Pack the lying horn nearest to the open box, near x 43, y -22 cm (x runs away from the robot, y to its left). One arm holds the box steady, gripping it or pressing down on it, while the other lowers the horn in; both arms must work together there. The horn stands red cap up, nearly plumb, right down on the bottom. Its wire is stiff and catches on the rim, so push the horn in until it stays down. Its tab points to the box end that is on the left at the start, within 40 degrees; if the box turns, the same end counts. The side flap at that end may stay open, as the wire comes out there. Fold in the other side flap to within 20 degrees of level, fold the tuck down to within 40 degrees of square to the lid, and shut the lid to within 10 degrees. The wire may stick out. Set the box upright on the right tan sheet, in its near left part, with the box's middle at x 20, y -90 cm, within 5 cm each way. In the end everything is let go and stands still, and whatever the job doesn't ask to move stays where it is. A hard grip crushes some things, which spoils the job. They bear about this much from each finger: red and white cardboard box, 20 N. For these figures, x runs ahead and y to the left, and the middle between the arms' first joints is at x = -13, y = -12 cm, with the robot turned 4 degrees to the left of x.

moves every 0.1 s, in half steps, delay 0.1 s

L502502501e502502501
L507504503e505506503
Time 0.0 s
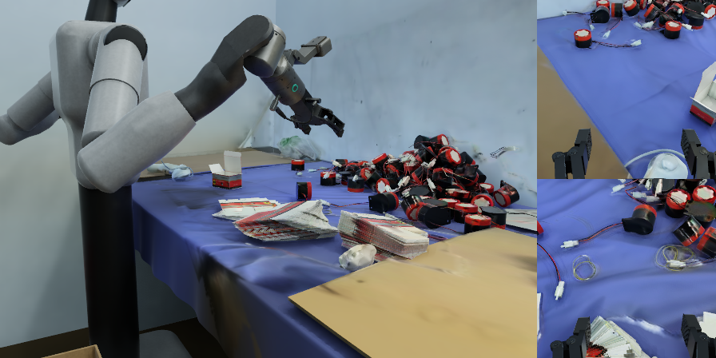C510 R530522499549557566579502439072e433527443 L406522670596526507507500400073e314525593

L515508509503498499500e508510506
L524512515e514516509
L533516515504498497500e521522512
L543518520506496496500e526528515
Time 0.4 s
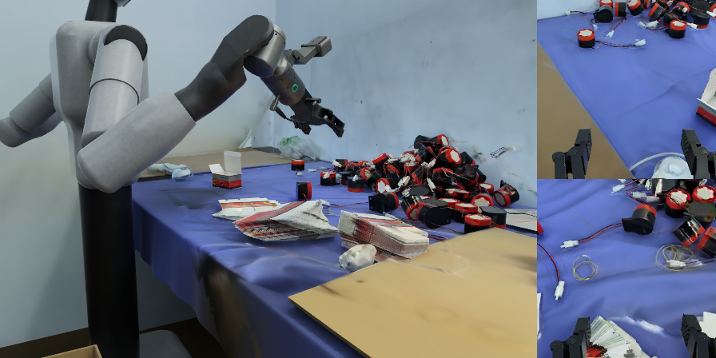C510 R530522499549557566579502439072e433527443 L410524672596526509509502400073e316528595

L554520521506496496500e532530517
L563520521507496494500e536534521
L574516521509498495500e543536527
L586512520511498494500e549538532
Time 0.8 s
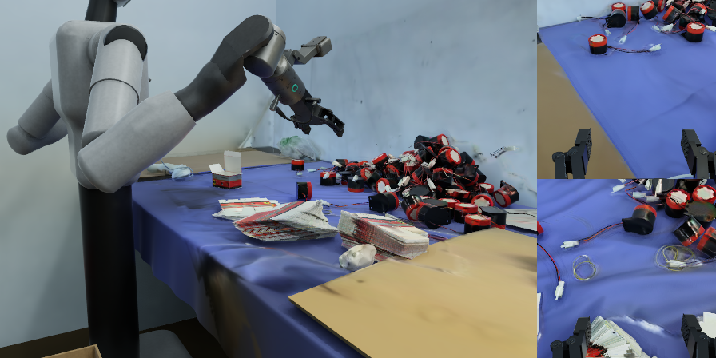C510 R530522499549557566579502439072e433527443 L421529676596523513512507401073e322534598

L597504519516498494500e555538534
L608498515519498493500e560536537
L617486510519500491500e567534540
L626474504522502490500e572532545
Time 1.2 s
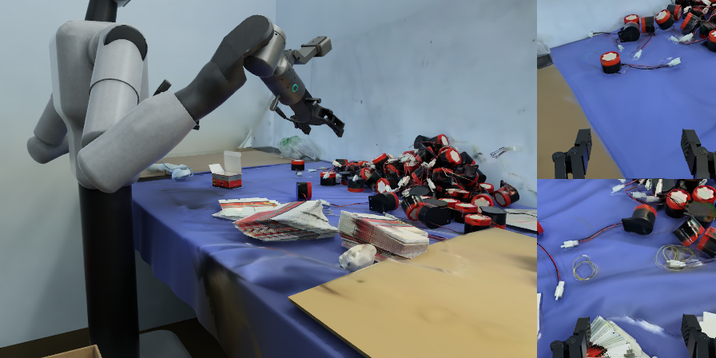C510 R530522499549557566579502439072e433527443 L440530681596519519515518403073e333541605

L633456498528502491500e577526547
L638438487532502488500e583522550
L641418477535502486500e586516551
L641402467540502486500e590508553
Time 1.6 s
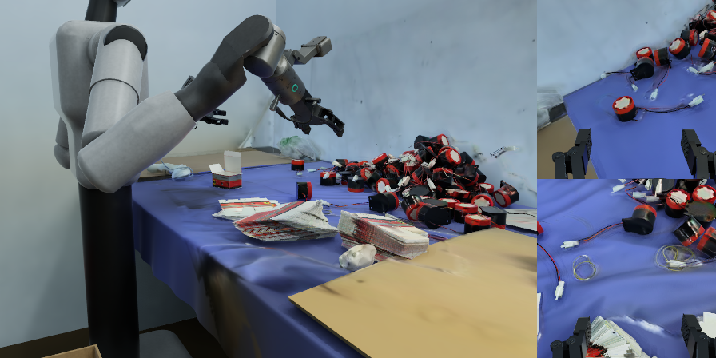C510 R530522499549557566579502439072e433527443 L466522681597509522517537409073e348546614

L639382452546502482500e594500555
L632362434550504479500e594492555
L623348416553504476500e595482556
L610332397557504472500e595472556
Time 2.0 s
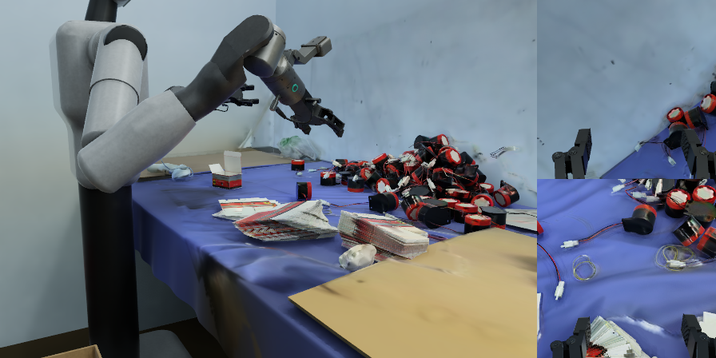C510 R530522499549557566579502439072e433527443 L493499671597489522524562425073e366545624

L594324374561504469500e594464555
L575320354565506464500e592454554
L553322330569508461500e588444552
L533334312570508460500e585436551
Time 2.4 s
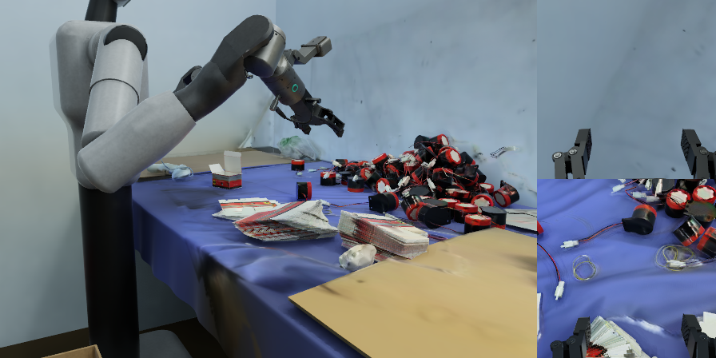C510 R530522499549557566579502439072e433527443 L510464646591460509540581458073e384538635

L511350293573510457500e579428548
L489374278574512455500e572420545
L470404272577514454500e566414542
L454440269579516453500e560408537
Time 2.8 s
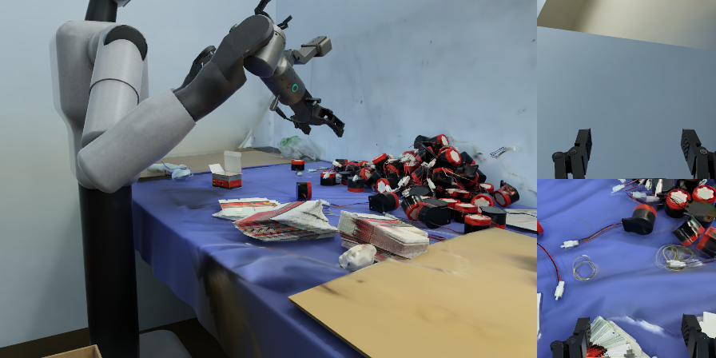C510 R530522499549557566579502439072e433527443 L510436605574437476565576497073e399523644

L444480275578518455500e551404533
L436520287579520458500e544400529
L434558306581520458500e535396525
L437592336582520461500e527394522
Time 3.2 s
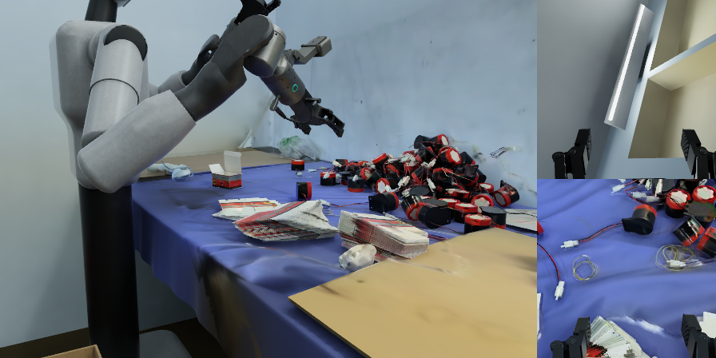C510 R530522499549557566579502439072e433527443 L498434560547443433587545522073e409505650

L443624367581522467500e518396517
L452646405582520472500e512398512
L462662445581518474500e505398509
L472668485580518480500e497400505
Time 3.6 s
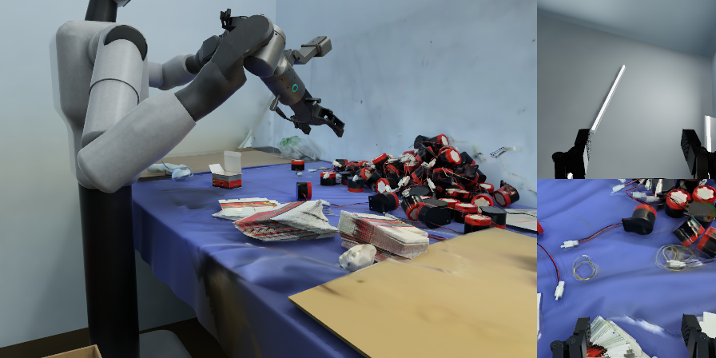C510 R530522499549557566579502439072e433527443 L486460535524482404597508523073e413485653

L482668520577514485500e490406502
L490658555577510487500e485410500
L495646586575508491500e479414497
L502628609569506495500e477420493
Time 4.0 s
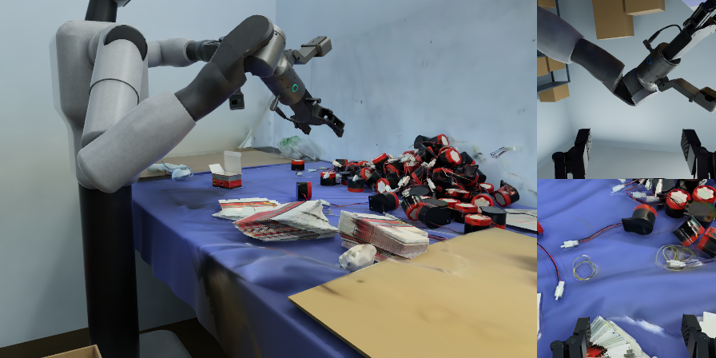C510 R530522499549557566579502439072e433527443 L482494541514534407599488510073e411467654

L504610628564502499500e475426493
L505590641562498500500e471432491
L503568645557496500500e469436490
L500552646552494502500e470444488
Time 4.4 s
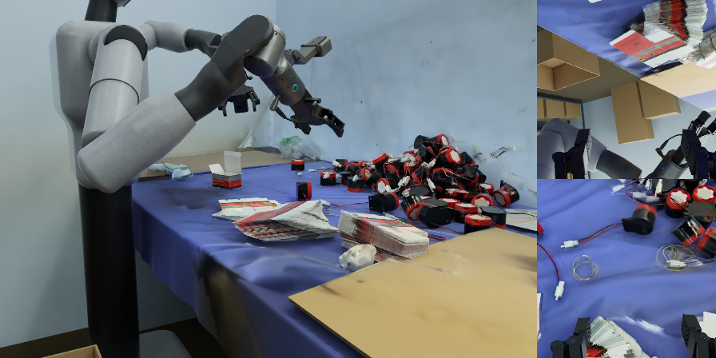C510 R530522499549557566579502439072e433527443 L481516566512572431599485501073e406453652

L498536642547492504500e472450489
L495522634542492504500e474458490
L494512621538492504500e476462491
L493504605531492504500e478468490
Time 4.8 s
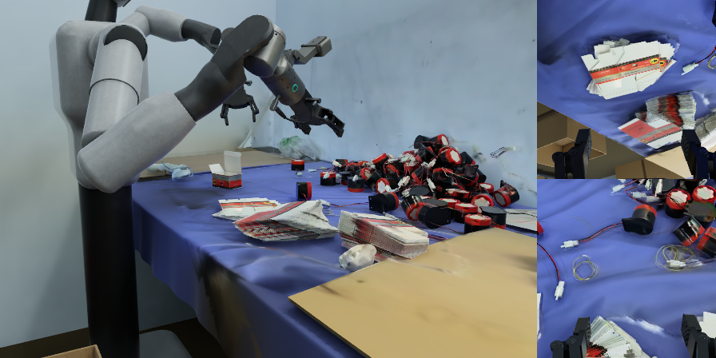C510 R530522499549557566579502439072e433527443 L480523593512590458599487501073e400443650

L492498589525492503500e479474493
L491496571519494502500e483480494
L493496552514494502500e486486496
L496496531508496502500e493492497
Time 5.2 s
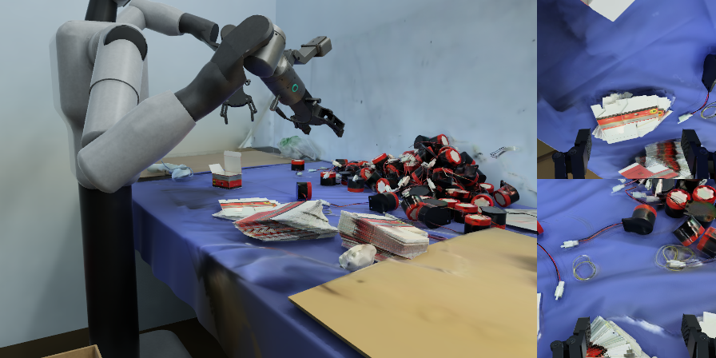C510 R530522499549557566579502439072e433527443 L478524610511596474599490503073e397439649

L500496513e496496498
L500498504
hold
hold
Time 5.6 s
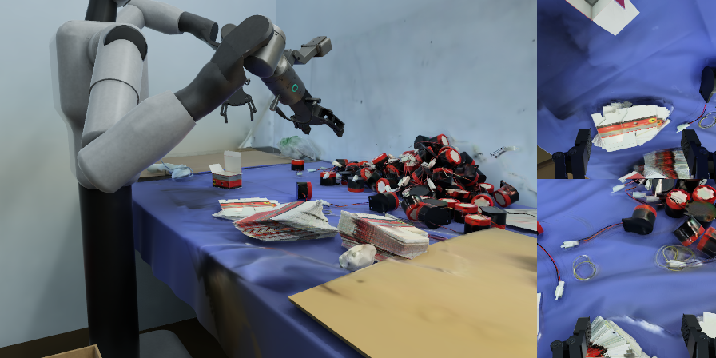C510 R530522499549557566579502439072e433528443 L478523612511597476599490505073e396438649

hold
R501502503e502502501
R503508512502498501500e506504505
R508516526505496504500e515508511
R510524540506492507500e523512517
R512532554507490508500e531516523
R513536572509486509500e536518528
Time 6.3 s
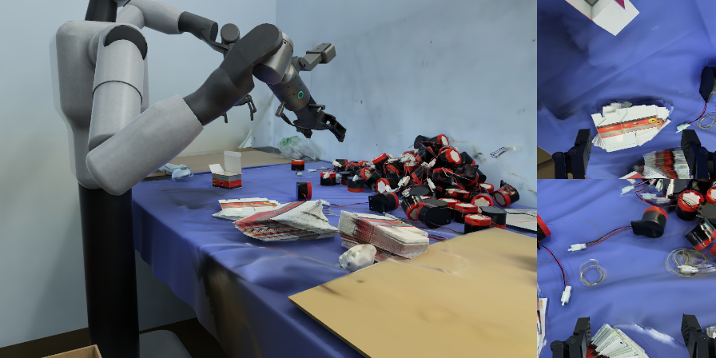C510 R532525505545557569581506442072e437529446 L478523612511597476599490505073e396438648

R511540585507484510500e543516531
R510542597504482511500e549516536
R505542608504478511500e554514541
R500542617502476510500e558510545
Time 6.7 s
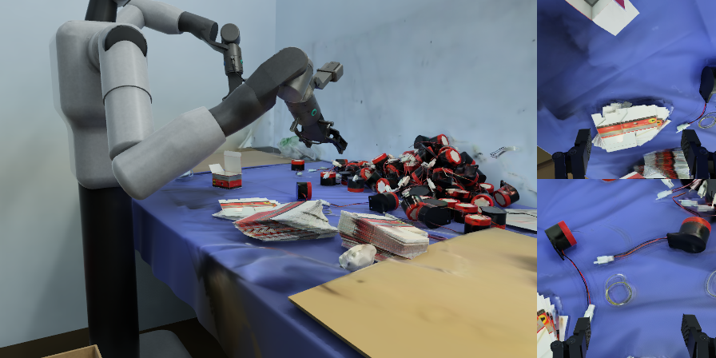C510 R534533522532557576587514453072e445532452 L478523612511597476599490505073e396438648

R496542622498474508500e560506546
R490540626495474506500e564500548
R484540623491472505500e563494549
R480540619488472501500e565488550
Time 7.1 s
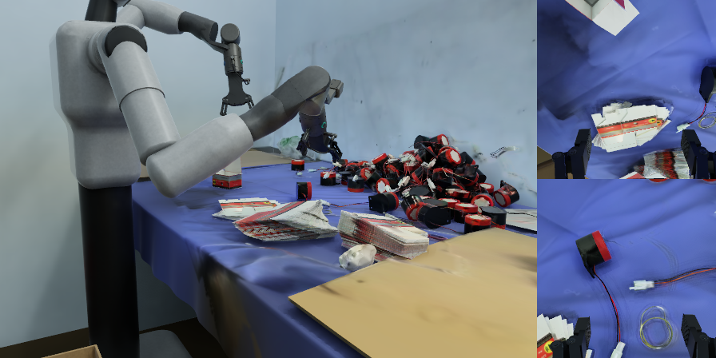C510 R532542546515560579593518468072e457533461 L478523612511597476599490505073e396438648

R478538609485472500500e563482549
R478538598482474496500e562478547
R480536586480474495500e558472545
R482536571479476493500e553470542
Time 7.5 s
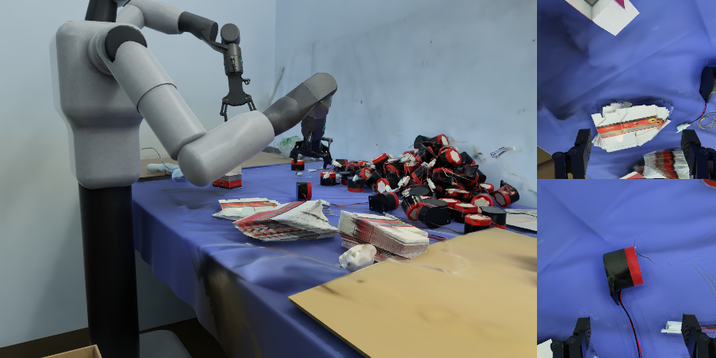C510 R528550567502568573598514484072e469529470 L478523612511597476599490504073e396438648

R487534556478480490500e548468538
R493534543478482490500e542468533
R498530532478484490500e537468530
R501524522481488489500e530472525
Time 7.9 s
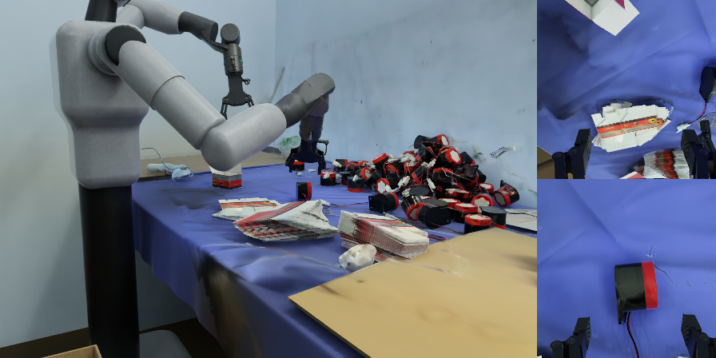C510 R526557577497579562600507496072e479524477 L478523612511597476599490504073e396438648

R501518516486490491500e522476519
R505514509489494495500e517482515
R505508504493496497500e511488510
R501504503e505496504
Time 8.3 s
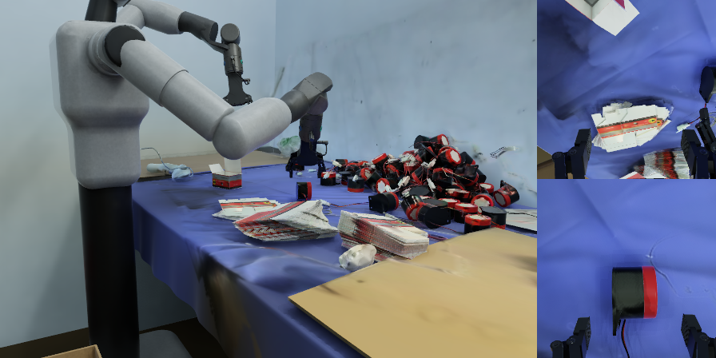C510 R527560580498584554600501502072e483519481 L478523612511597476599490504073e396438648

hold
hold
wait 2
R498508508485500500500
R500514515472500498500
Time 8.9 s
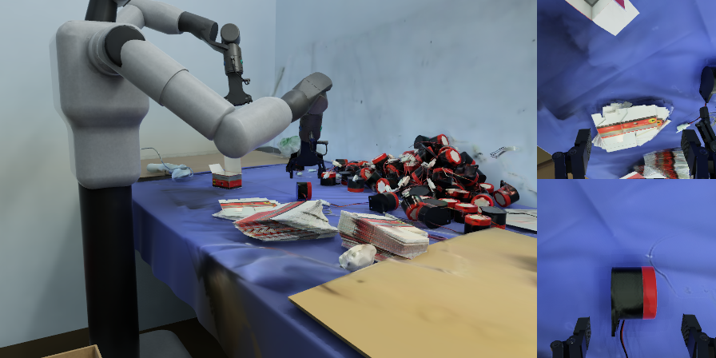C510 R527561580498586551600501502072e484518482 L478523612511597476599490504073e396438648

R499504517481498498500
R500508509487500499500e522464519
R501516507485502500500e521464521
R504518506483500499500
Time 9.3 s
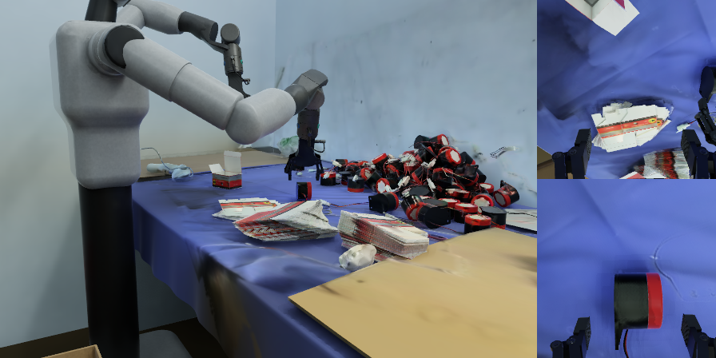C510 R526563583498592540600501502072e488513489 L478523612511597476599490504073e396438648

R500516509491500500500
R502516505
R503516504e504492502
R500516504e504490500
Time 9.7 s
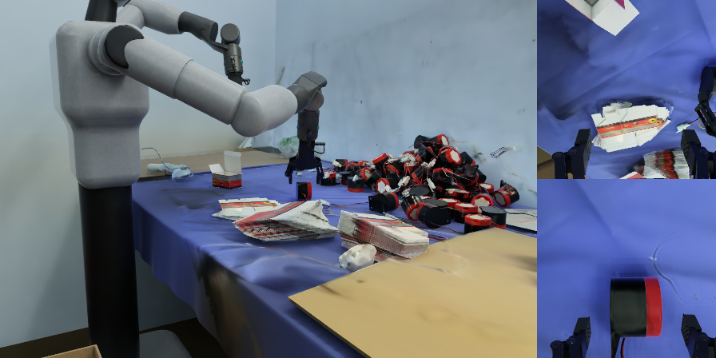C510 R526566585498594535600501502072e490510493 L478523612511597476599490504073e396438648

R502512501
R504510502
R502508501
R499510502
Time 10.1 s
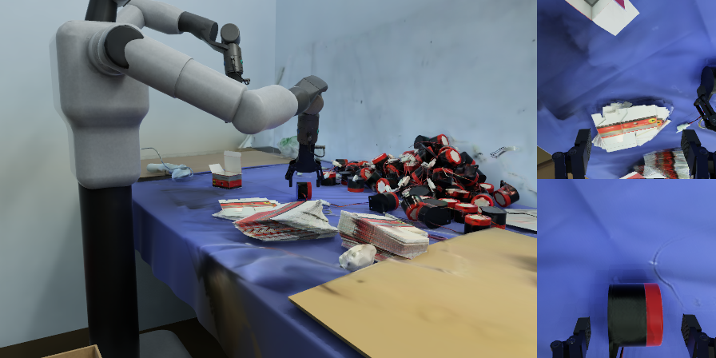C510 R526568586498594535600501502072e491509493 L478523612511597476599490504073e396438648

R499510502
R498510504
R498510504e504492500
R499510502e504490500
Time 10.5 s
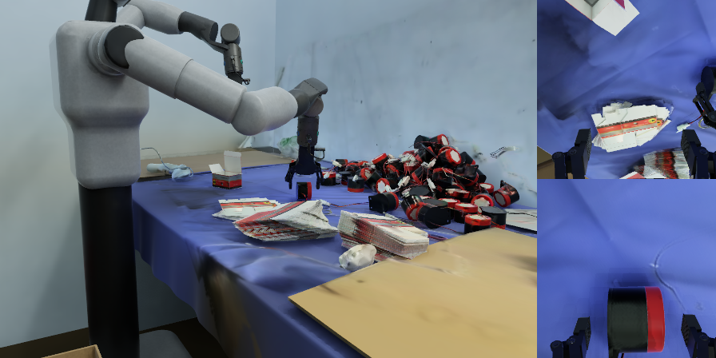C510 R526570586498594535600501502072e490510494 L478523612511597476599490504073e396438648

R504508497
R504508500
R501508503
R499510502
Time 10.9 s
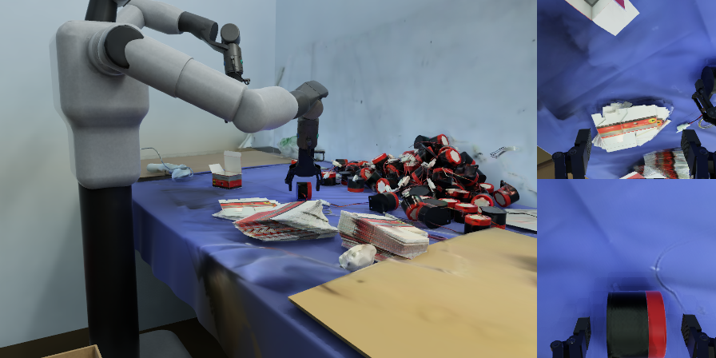C510 R526572587498594535600501502072e491509494 L478523612511597476599490504073e396438648

R499510502
R499508502
R499504502
hold
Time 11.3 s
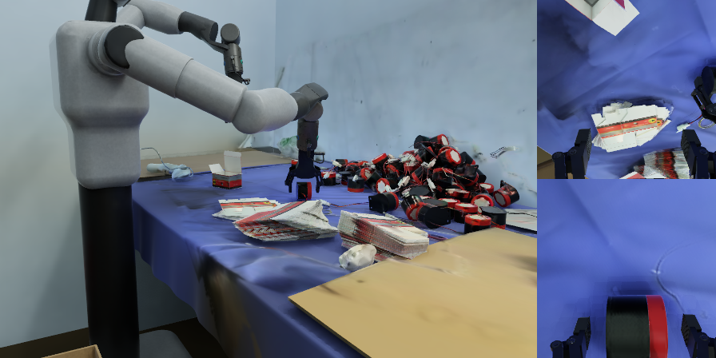C510 R526573587498594535600501502072e491509494 L478523612511597476599490504073e396438648

hold
hold
R500502500500500500460
R500502500500500500460
R498502499500500500460
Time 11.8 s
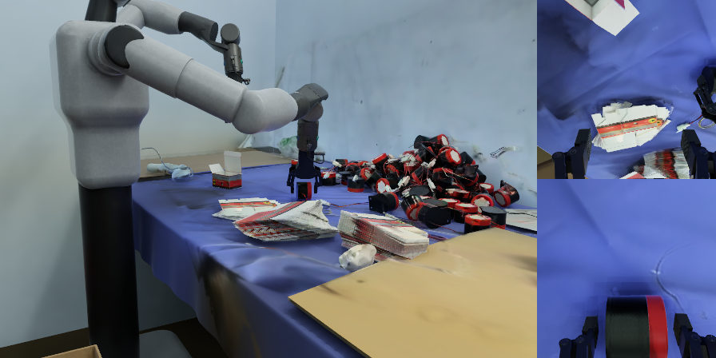C510 R526573587498594535600501502051e490509494 L478523612511597476599490504073e396438648

R498502499500500500460
R500502500500500500462
R498500499500500500462
R498500499500500500462
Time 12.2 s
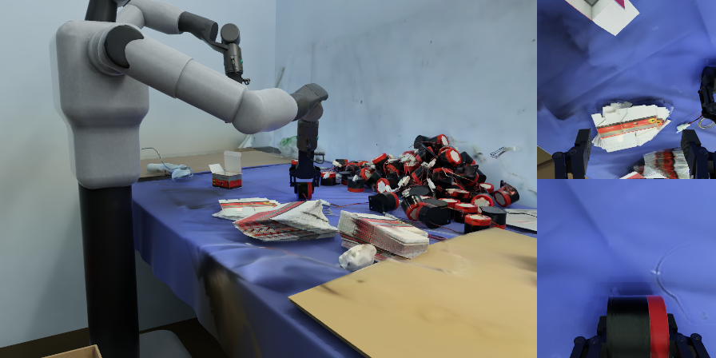C510 R526573587499594535600501502040e490509494 L478523612511597476599490504073e396438648

hold
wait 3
R500488500
R500476500
R502476501
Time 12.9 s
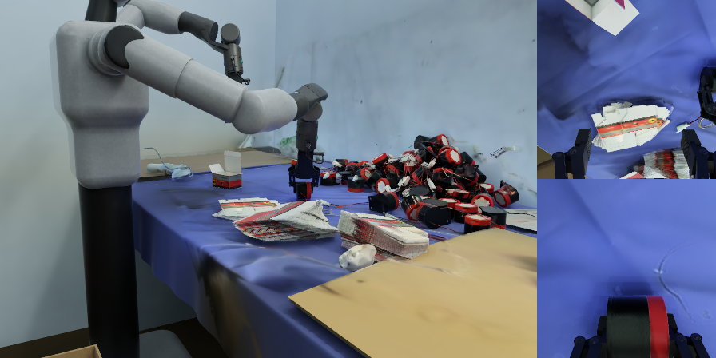C510 R526573587498594534600501502040e491509494 L478523612511597476599490504073e396438648

R505472503
R504468502
R503462504
R503470504
